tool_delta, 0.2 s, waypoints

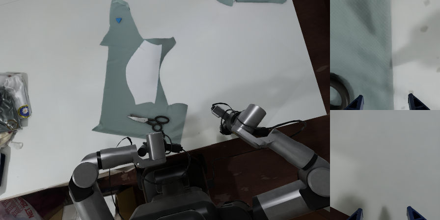R 302 981 -9, 0 100 1, 64 0 77, 40. L -34 1040 -105, 1 100 0, -18 0 -98, 39. Camera 1098, 0 100 6, 100 0 0

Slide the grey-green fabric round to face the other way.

R483525497500500508501 L530501520500499498501
